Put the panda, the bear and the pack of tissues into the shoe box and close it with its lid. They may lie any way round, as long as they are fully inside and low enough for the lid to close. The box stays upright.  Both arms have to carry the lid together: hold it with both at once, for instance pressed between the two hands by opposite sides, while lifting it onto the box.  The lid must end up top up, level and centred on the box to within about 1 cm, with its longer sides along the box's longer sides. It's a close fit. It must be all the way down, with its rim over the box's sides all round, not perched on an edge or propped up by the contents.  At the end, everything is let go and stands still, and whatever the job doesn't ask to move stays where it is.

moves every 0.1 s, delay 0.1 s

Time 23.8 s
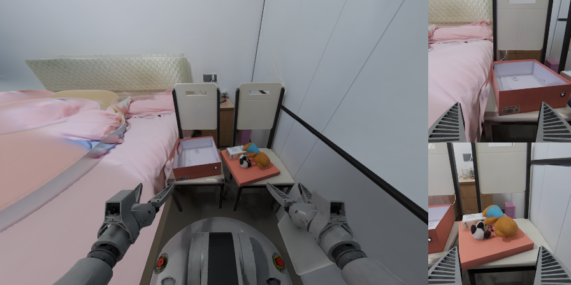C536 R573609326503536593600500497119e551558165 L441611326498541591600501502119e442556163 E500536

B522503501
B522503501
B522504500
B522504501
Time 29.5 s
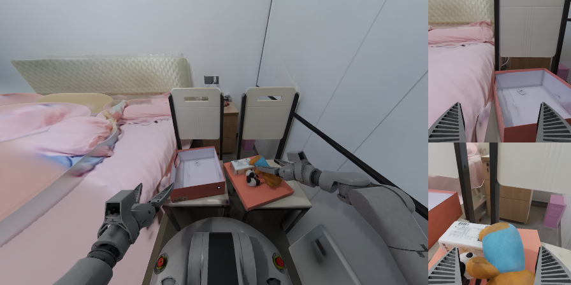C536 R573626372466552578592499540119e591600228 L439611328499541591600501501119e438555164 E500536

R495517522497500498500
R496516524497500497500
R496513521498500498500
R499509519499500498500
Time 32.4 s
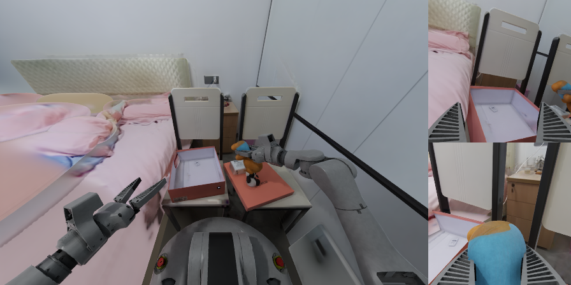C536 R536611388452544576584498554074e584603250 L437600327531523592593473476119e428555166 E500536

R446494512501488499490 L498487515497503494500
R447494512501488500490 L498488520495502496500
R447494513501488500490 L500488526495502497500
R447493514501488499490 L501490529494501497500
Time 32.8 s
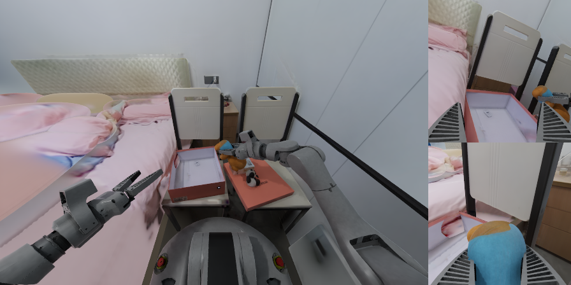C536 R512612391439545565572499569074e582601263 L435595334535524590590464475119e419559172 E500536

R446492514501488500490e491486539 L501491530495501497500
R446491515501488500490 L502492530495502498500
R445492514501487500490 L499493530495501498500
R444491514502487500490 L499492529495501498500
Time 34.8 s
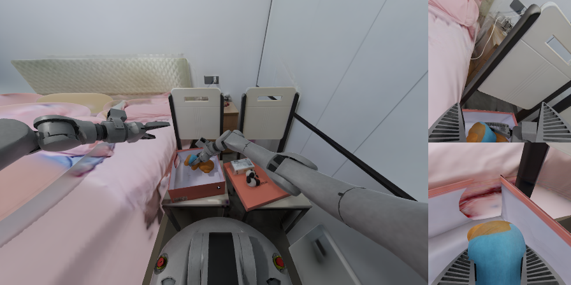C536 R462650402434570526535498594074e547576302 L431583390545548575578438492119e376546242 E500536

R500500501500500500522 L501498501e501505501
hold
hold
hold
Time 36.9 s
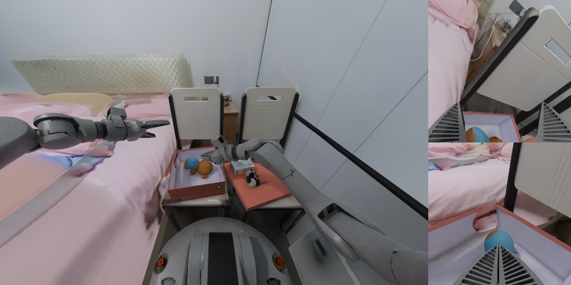C536 R484621382431549553559496580000e577600267 L431582391546548575578438492119e376546243 E500536

R536491464507511512500
R531490473511506515500
R535491482512506515500e505500426
R535491486511505515500e497497439
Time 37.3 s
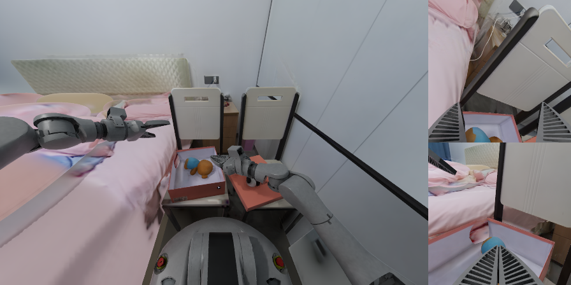C536 R497614374431529567569497572000e581604240 L431582391546548575578438492119e376546243 E500536

R537490490511506516500
R539486492512506516500
R541484492514507517500
R544481494515507518500
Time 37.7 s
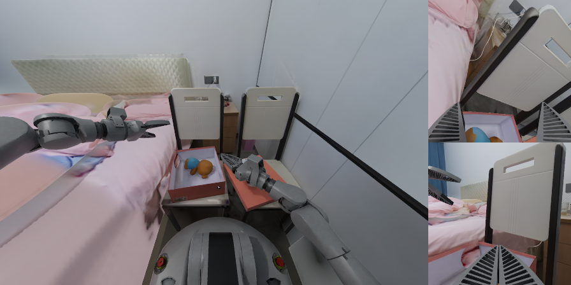C536 R512606370433499574574499567000e578604223 L431582391546548575578438492119e376546243 E500536

R547480494515507519500
R549478496516508519500
R538482499513507515500
R527487501509505510500
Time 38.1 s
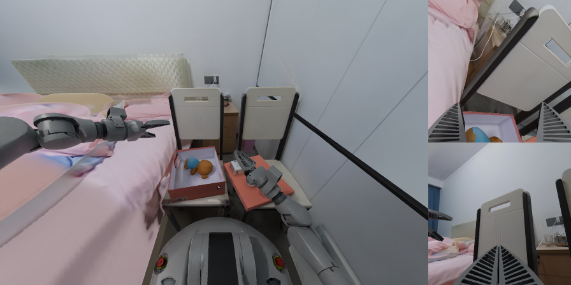C536 R528598367444466576579506561000e569605222 L431582391546548575578438492119e376546243 E500536

R515493502504503504500
R507497503
R504499502
R503499501
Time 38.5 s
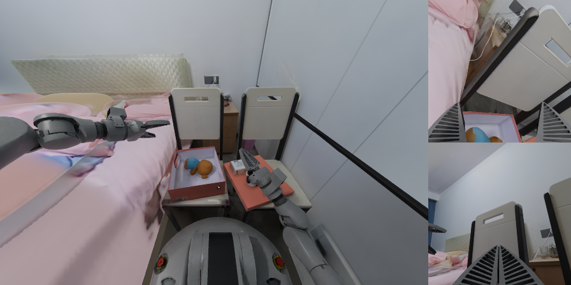C536 R533595367449458575581508559000e565606225 L431582391546548575578438492119e376546243 E500536

R503500501
R504500501
R503500501
hold
hold
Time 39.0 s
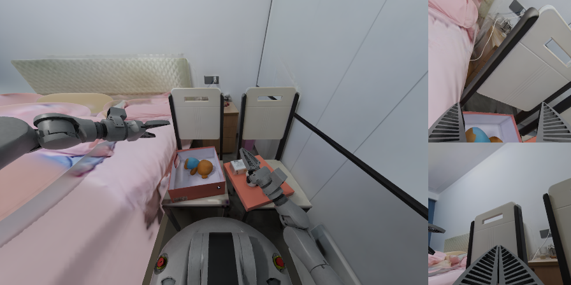C536 R534595367449458576581507558000e565606225 L431582391546548575578438492119e376546243 E500536

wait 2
R502503498501502496500 L510501501500501501500
R503505495503504492500 L521503502501503503500
R507508490506507485500 L542503505502507507500
R511512487507510479500 L558504508503510510500
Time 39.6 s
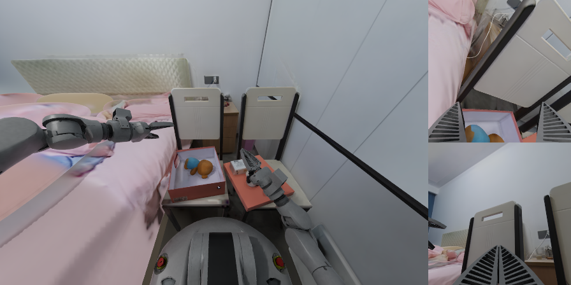C536 R535596366449461576584498555000e566606223 L438585390547550573580441490119e376545246 E500536

R512512485508511477500 L558497510505510511500e503497535
R511512484509511477500 L552491511506509510500e506514536
R511513484509511478500 L560485513506511509500
R511512484508511478500 L563488513506511510500
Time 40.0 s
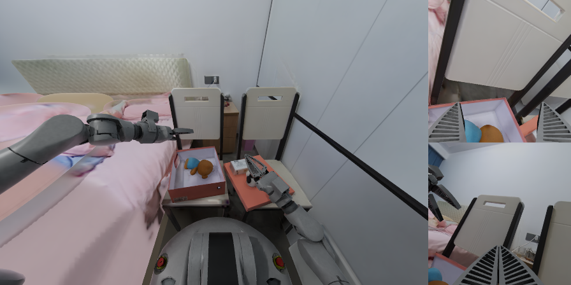C536 R540601361449469580584462538000e565605218 L461593391549557566586454477119e378545260 E500536

R511512485508511477500 L565484515507511510500e522522554
R511511486508511477500 L570488513506512510500e529523558
R511510488509511478500 L572493511505512510500
R511510490509511478500 L571494511505512510500
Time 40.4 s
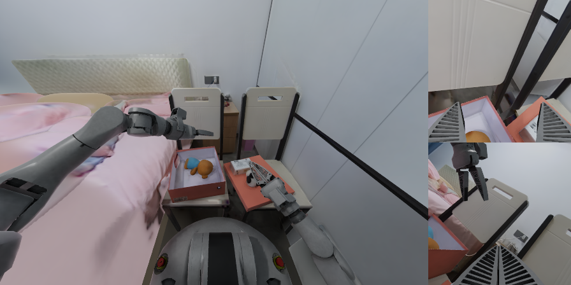C536 R545607356454478586566426516000e558603213 L491595395549563561587472459119e390552284 E500536

R510509492508511479500 L571496511504512510500
R511508494508511479500 L571498511504512510500
R517512496503508479500 L568505506504513511500
R523516498496506479500 L565514499504514512500
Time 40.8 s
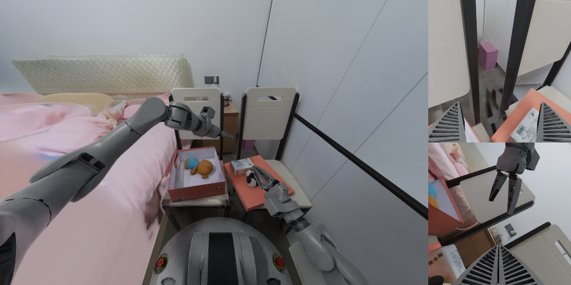C536 R550612354460483590542409501000e552602212 L514598398548568556582487445119e405552302 E500536

R533522508489504478500 L548521491500518514500
R538527515484503478500e526501495 L531526486497520517500
R542524522483503478500e532504505 L514532484497520519500
R542523525483502478500 L509537478496521518500e529457518
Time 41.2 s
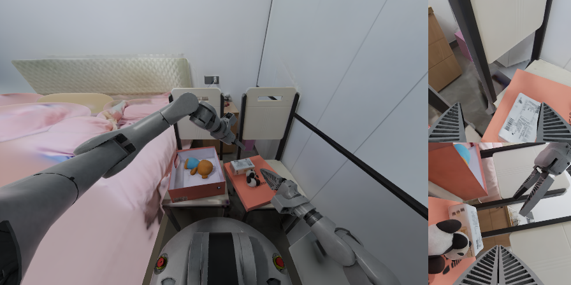C536 R563622358464512593512402517000e558602210 L531611393544579543566504425119e422544315 E500536

R542519530484502478500 L505538477496521518500e531456515
R542517532484502478500 L503531484498519517500
R542517532484502478500 L506521488499514512500
R540516533485501478500 L507513491499510507500
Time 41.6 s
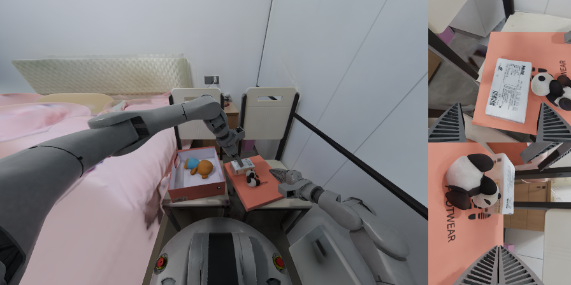C536 R581634368477546586483411543000e570604221 L531630383531591526539513409119e435530321 E500536

R541517533485502478500 L506505497499505503500e514483502
R541517532485502479500 L504498501e507485501
R530510526489501485500e524494542 L504494503
R522505519493501489500e519493529 L502497502
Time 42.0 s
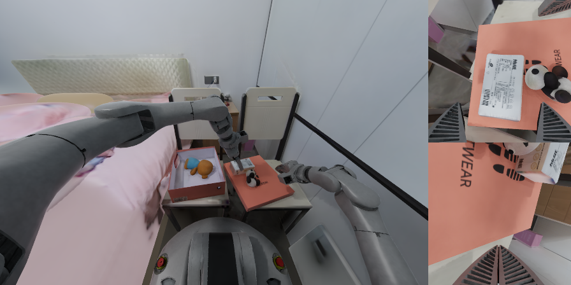C536 R597643379496568573460432562000e580605239 L532632382527593524532514406119e441524322 E500536

R512503509496501494500 L502499499
R503500504 L502499499
R498501501 Le500495500
R497502500
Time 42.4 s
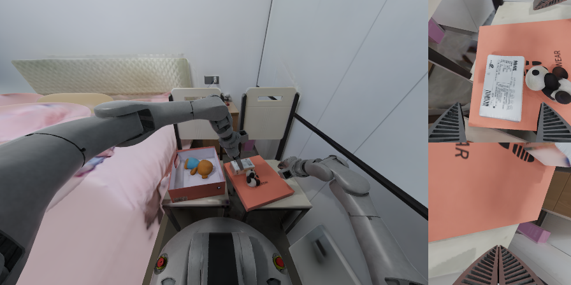C536 R602643383502572570456438565000e584603245 L532632381528593523533514406119e441524322 E500536

R497502500 L500499502
R497503500
R498502500
hold
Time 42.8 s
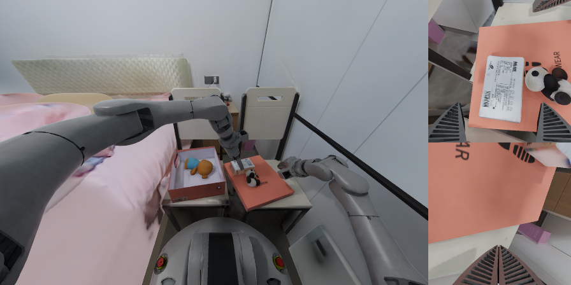C536 R601644383502572569456438565000e584603246 L533632382528593524533514407119e441523322 E500536

hold
hold
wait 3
L501504501
L501508502500500501500
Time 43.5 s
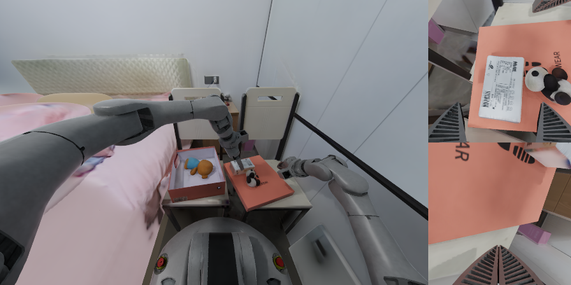C536 R601644383502572569456438565000e584603246 L533632382528593524533514407119e442523322 E500536

L503518503501501504500
L505526503500502505500
L508528502500502505500
L508527504500502505500
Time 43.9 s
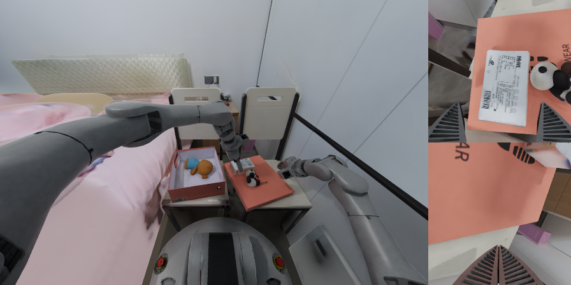C536 R601644383502572569456438565000e584603246 L533640384523594524531516406119e449525322 E500536

L509524501500501504500e530504497
L508519502
L507510502
L504507500
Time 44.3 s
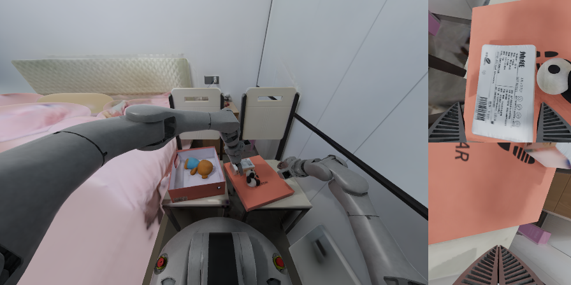C536 R601644383502572569456438565000e584603246 L535649386519595525530518406119e459527321 E500536

L502505499499501501460
L501503499499501501460
L501500500500501500460
L501500499500501500460
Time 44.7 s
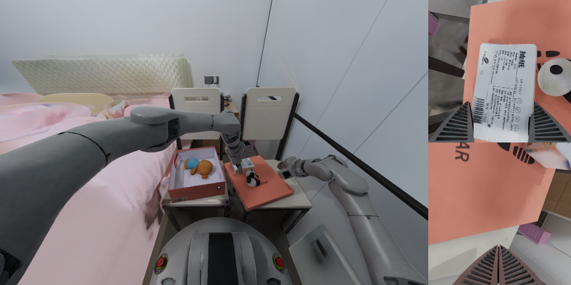C536 R601644383502572569456438565000e584603246 L536650386519595524530518406092e461527320 E500536

L500500499500501500460
L500500499500500500460
hold
hold
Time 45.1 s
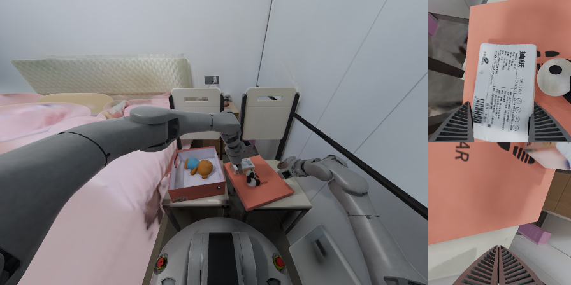C536 R601644383502572569456438565000e584603246 L536650386519595524529518406092e460527321 E500536

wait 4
L500491500
L500483500500500498490
L501464501501500496490
L499450502501500496490
L490446501501501496490
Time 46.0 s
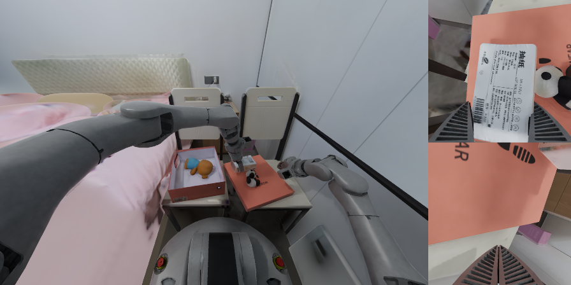C536 R601644383502572569456438565000e584603246 L536640384522595523530516406091e454523321 E500536

L481447499500501495490
L461467493500501498490
L446484487501502501490
L440495484501502502490
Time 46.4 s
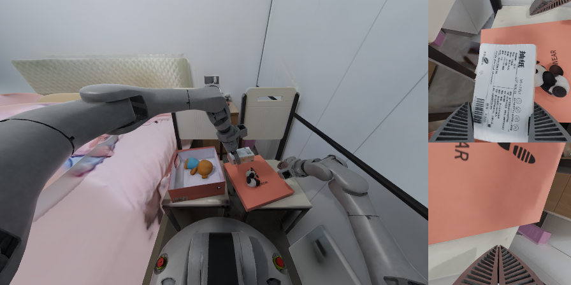C536 R601644383502572569456438565000e584603246 L527624381527593523528515405091e438515320 E500536

L439498484500502502490
L439499484500502502490
L441497485501503501490
L441497485501503501490
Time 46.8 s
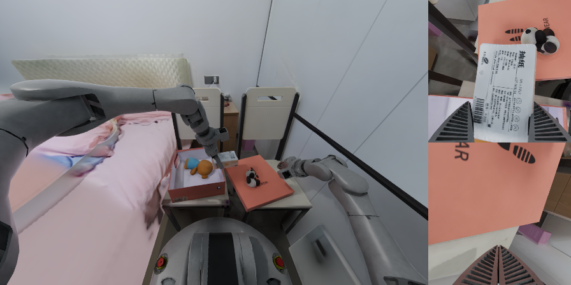C536 R601644383502572569456438565000e584603246 L502624374525594522523516404091e416511313 E500536

L442496485501502501490
L443495485501502501490
L443496484501502501490
L443495484501503501490
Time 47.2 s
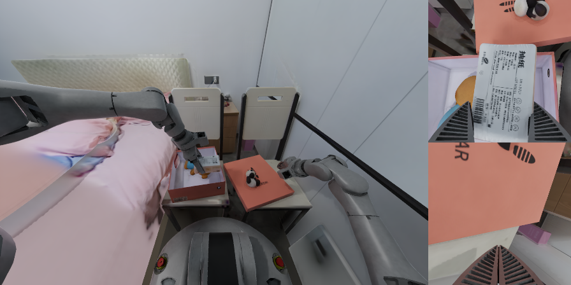C536 R601644383502572569456438565000e584603246 L478624366523595521519517403091e398509300 E500536

L444495484500503501490
L452505487
L459516489501501500490e477517466
L477527492e487519483
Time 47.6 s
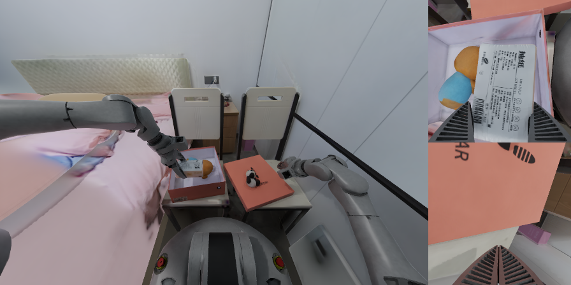C536 R601644383502572569456438565000e584603246 L456626361522595521515518403091e386510286 E500536

L491537492
L498539496
L499540498
L501540498
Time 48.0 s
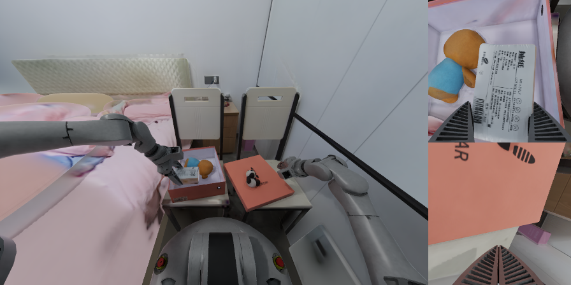C536 R601644383502572569456438565000e584603246 L452639359522595521515518403091e384517284 E500536

L501540498
L501533498
L500526498
L500516499
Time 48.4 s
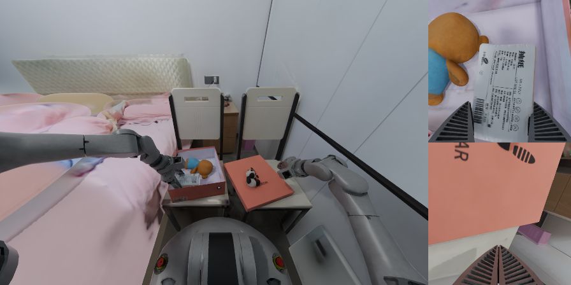C536 R601644383502572569456438565000e584603246 L452654359522595521515518403091e386522288 E500536

L500510498
L501504500500501500514
L500502500500501500512
L500501500500501500511
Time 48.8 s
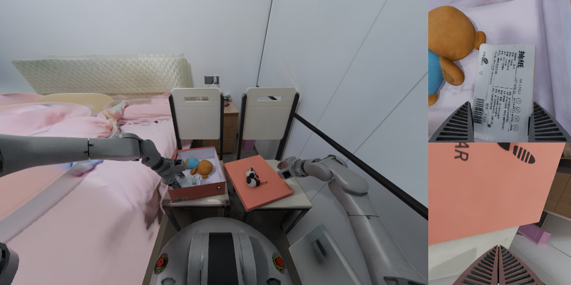C536 R601644383502572569456438565000e584603246 L452656359522595521515518403096e387523289 E500536

hold
L500502499
L500502499
hold
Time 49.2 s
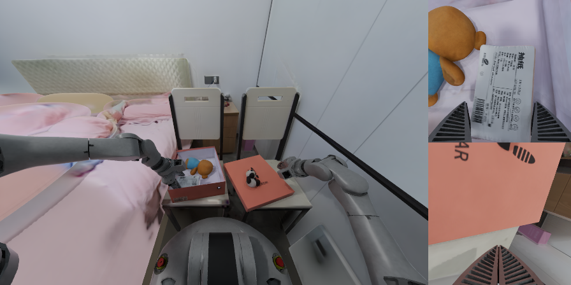C536 R601644383502572569456438565000e584603246 L452656359522595521514518403101e386523289 E500536

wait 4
L500492499
L500484499
L499468502
L499456504
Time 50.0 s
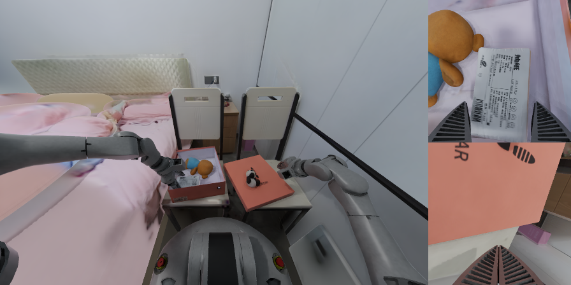C536 R601644383502572569456438565000e584603246 L452653358522595520513517402101e386521288 E500536

L500449505
L502448504
L521456507501496493484
L539465510500492487484
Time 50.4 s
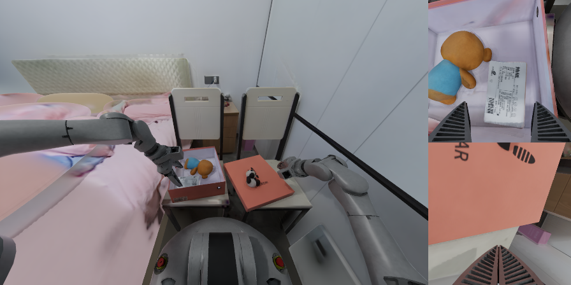C536 R601644383502572569456438565000e584603246 L454634358524595520515517403096e384515283 E500536

L553481511499490483494
L561493512498490480500
L565499510498490479500e505523512
L566499510498489479500e505528513
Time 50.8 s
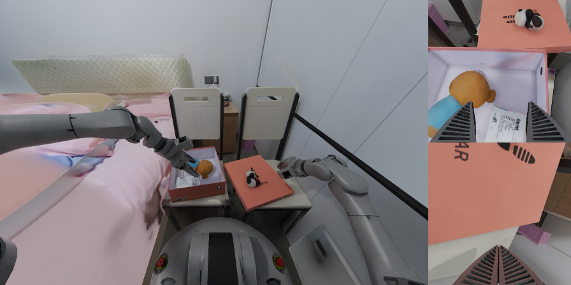C536 R601644383502572569456438565000e584603246 L478625364545586524532510406084e385517286 E500536

L565508502496490479500
L566503506497490478500
L565500506496489480500
L563501504495488483500
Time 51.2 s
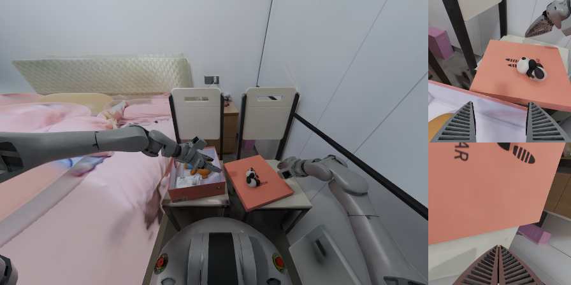C536 R601644383502572569456438565000e584603246 L508626368567568531549492413084e390528293 E500536

L551502500491486495500
L539504497485484505500e530510531
L536501493484486510500e538506535
L534508488483486510500
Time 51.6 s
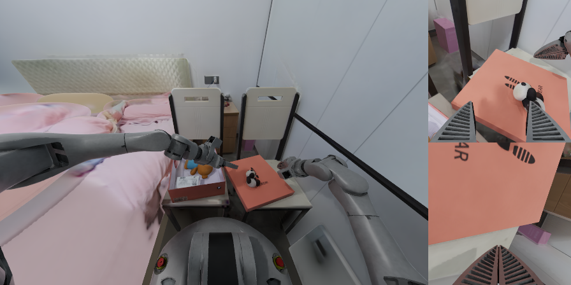C536 R601644383502572569456438565000e584603246 L523626369560572535566480428084e400533303 E500536

L536507490483485510500
L537504495483484511500
L542506498490491506500
L545511499497497502500
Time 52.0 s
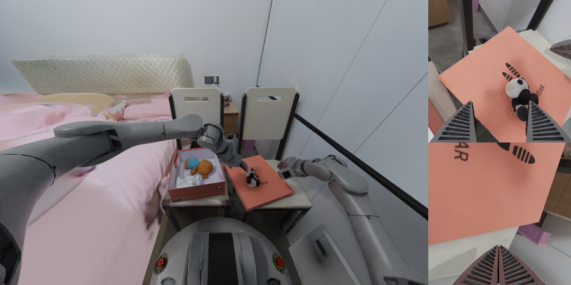C536 R601644383502572569456438565000e584603246 L536631365541587526583475450084e421534316 E500536

L532515496
L523512495
L510506498e512494503
L503502499e505492502
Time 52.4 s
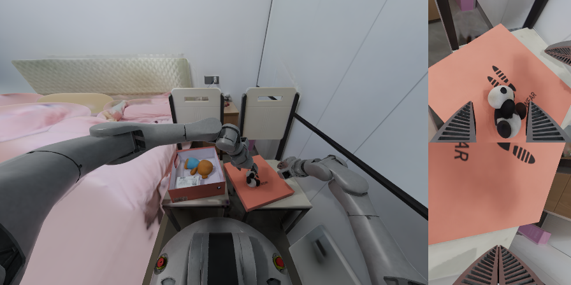C536 R601644383502572569456438565000e584603246 L547636364540588525584476452084e433536320 E500536

L502494503
L502496500
L501498500
L501498500
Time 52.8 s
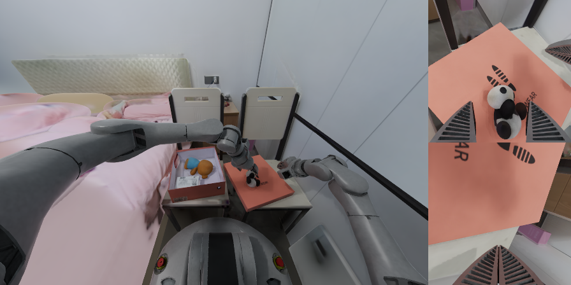C536 R601644383502572569456438565000e584603246 L548636364540588525584476452084e435535320 E500536

hold
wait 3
L502503501
L503507502
L505516505
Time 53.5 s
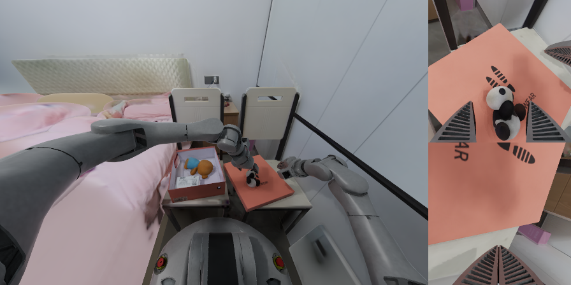C536 R601644383502572569456438565000e584603246 L548636365540588525584475453084e436535320 E500536

L507524506
L508527506500499501500e518506501
L509527505e519506501
L509519507
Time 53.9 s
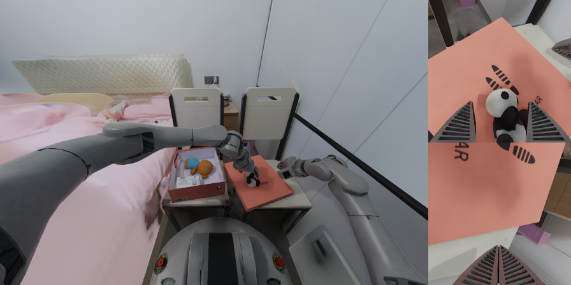C536 R601644383502572569456438565000e584603246 L551645367539588525585475453084e441537321 E500536

L507516505
L504513502
L502509501
L500506500500500500460
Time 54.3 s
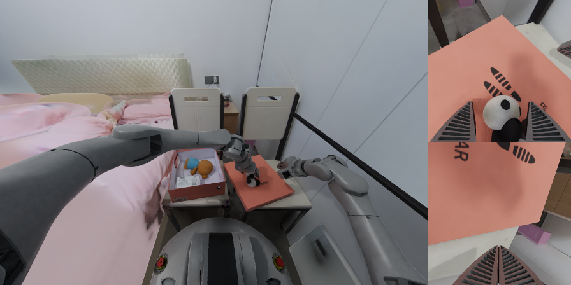C536 R601644383502572569456438565000e584603246 L554649369540588525585475454084e445539321 E500536

L499504499500500500460
L498504499500500500460
L499503499500501500471
L499503499500501501471
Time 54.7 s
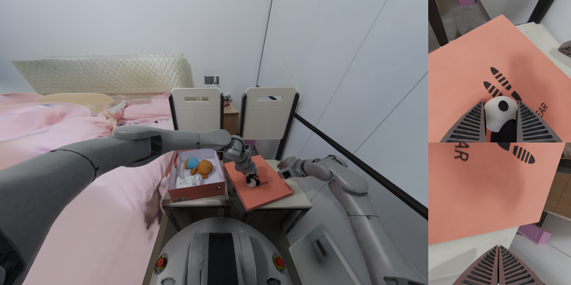C536 R601644383502572569456438565000e584603246 L555650369540588525585474454049e446540321 E500536

L498503500501500501471
L498502500
L499502500
hold
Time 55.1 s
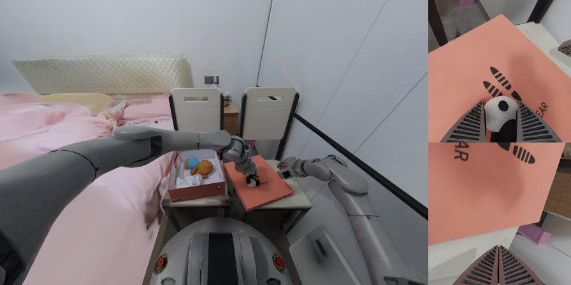C536 R601644383502572569456438565000e584603246 L554650369540588526585475454049e446540321 E500536

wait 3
L500491500
L500482500500500498490
L501461500499500496490
L500447501499500495490
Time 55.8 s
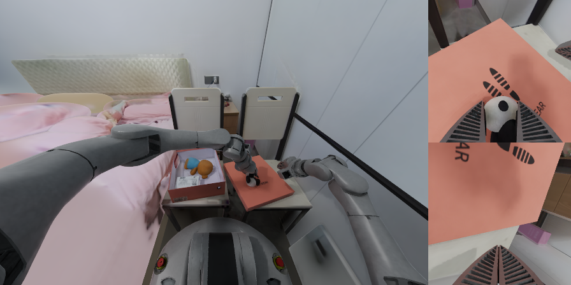C536 R601644383502572569456438565000e584603246 L554646369541588525585474454049e443538321 E500536

L489444502501502495490
L477449500501503496490
L457469499500505499490
L443486498500508502490
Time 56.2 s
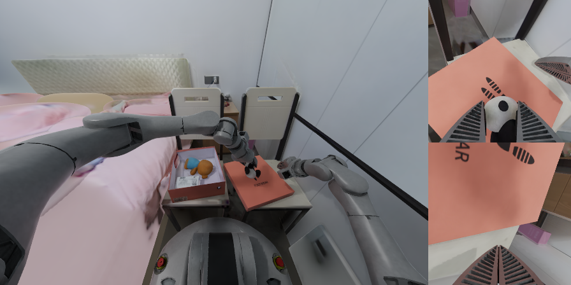C536 R601644383502572569456438565000e584603246 L548627368547585524581469451049e430530319 E500536

L436495498501508503490e452495482
L436496498501508503490e454499479
L436501494499508503490
L436501494500508503490
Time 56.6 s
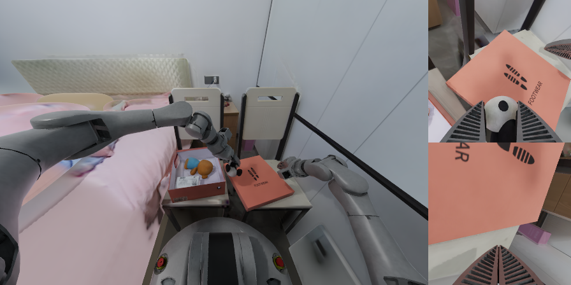C536 R601644383502572569456438565000e584603246 L524625367546587519576473441049e413527313 E500536

L441506497501507502490
L447512497500507502490
L467524496499503501490
L485532498e494521494
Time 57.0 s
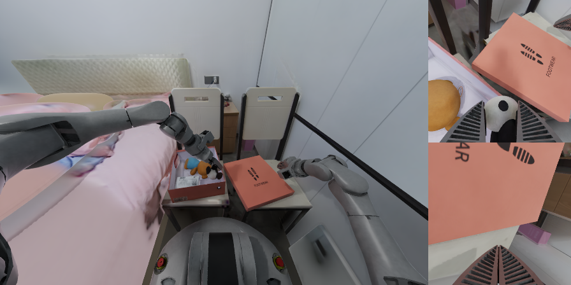C536 R601644383502572569456438565000e584603246 L501629366545588515570476433049e401526305 E500536

L496537497e500526498
L500540495
L503538497
L503537497
